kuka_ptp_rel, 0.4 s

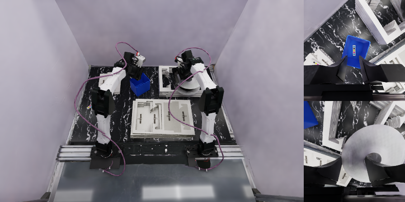R joints 12 123 121 -64 -6 -9, 472 -191 159, 38 18 -91, 39 -92 -2, 79. L joints -18 122 114 -42 13 16, 504 122 167, 54 -41 -74, -61 -80 0, 42. Camera -191 35 956, 52 -2 -85, 0 -100 2

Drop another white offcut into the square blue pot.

R: PTP_REL {A1 -3.87, A2 -25.07, A3 -29.70, A4 4.47, A5 -2.54, A6 -3.40}
R: GRIP(37.7)
L: PTP_REL {A1 8.62, A2 3.37, A3 6.25, A4 -2.53, A5 -6.68, A6 -7.55}
L: GRIP(42.0)
